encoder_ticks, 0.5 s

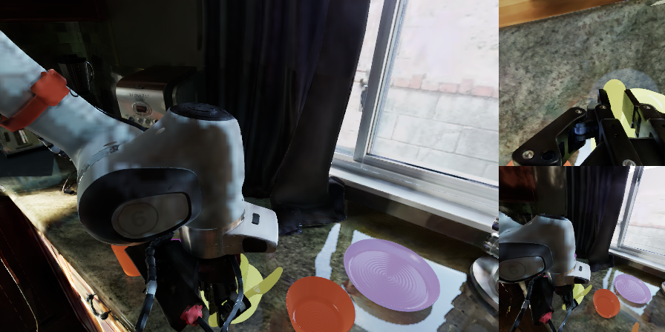R joints -12 -8 -12 -151 -3 144 -12, 387 -170 62, 0 0 -100, 18 98 0, 21. Camera 198 -391 491, 68 56 -47, 63 -77 0
1908,1953,1915,331,2015,3684,1913,21

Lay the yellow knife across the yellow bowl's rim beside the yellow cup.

1909,1953,1912,331,2015,3684,1912,40
